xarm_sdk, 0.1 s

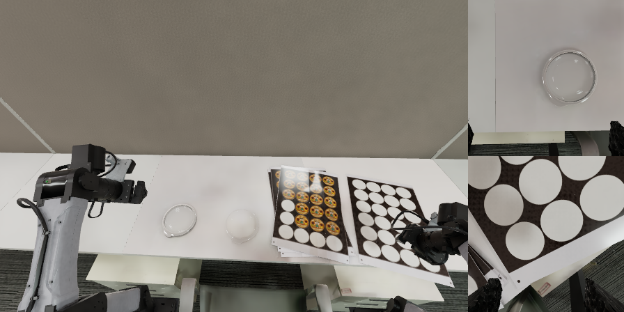R 204 -496 146, 26 -8 -96, -69 -72 -13, 59. L 275 440 324, 48 -1 -88, -3 -100 0, 94. Camera -55 75 856, 69 5 -73, 4 -100 -2
right.set_servo_cartesian([204.2, -496.1, 146.2, -172.6, -13.9, -45.5])
right.set_gripper_position(538)
left.set_servo_cartesian([275.3, 439.5, 324.2, -179.8, -28.6, -1.9])
left.set_gripper_position(850)

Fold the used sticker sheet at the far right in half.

right.set_servo_cartesian([194.3, -508.7, 125.1, -172.5, -12.7, -56.4])
right.set_gripper_position(464)
